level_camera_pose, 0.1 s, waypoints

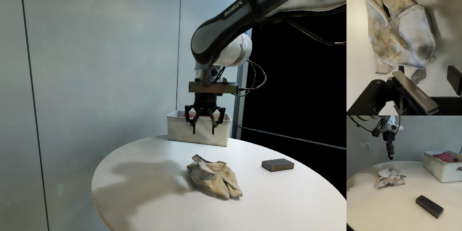R 113 147 549, 0 100 2, -99 -1 12, 62. Camera 315, 1 16 99, 100 -3 0
R528537387500600502401499512062

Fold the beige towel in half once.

R529534387500600500401500512061
